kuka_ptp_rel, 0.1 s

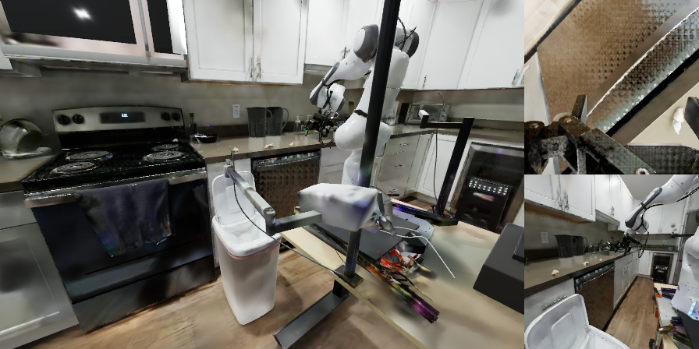R joints -10 -15 -20 -147 21 150 4, 455 -217 83, 39 8 -92, 70 62 35, 87. Camera -461 827 323, 77 -54 -34, -58 -82 0

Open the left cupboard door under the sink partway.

PTP_REL {A1 0.38, A2 1.66, A3 -1.65, A4 1.23, A5 3.38, A6 -0.38, A7 -2.97}
